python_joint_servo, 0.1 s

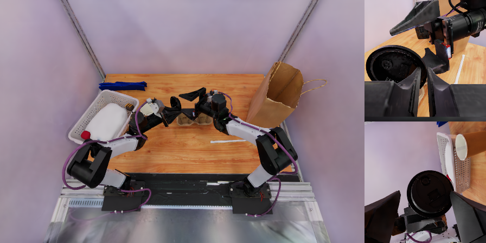R joints 31 92 52 30 -22 98, 355 22 239, 59 79 -17, -26 -2 -97, 86. L joints -26 80 30 61 33 -6, 311 43 236, 49 -86 15, -87 -49 2, 11. Camera -172 12 954, 51 1 -86, 1 -100 -1
right.servo_j([0.549, 1.613, 0.914, 0.515, -0.384, 1.702])
right.gripper.move(0.086)
left.servo_j([-0.458, 1.402, 0.521, 1.058, 0.584, -0.112])
left.gripper.move(0.011)

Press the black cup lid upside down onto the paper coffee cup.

right.servo_j([0.545, 1.619, 0.910, 0.508, -0.341, 1.710])
left.servo_j([-0.454, 1.398, 0.523, 1.070, 0.590, -0.109])
left.gripper.move(0.004)
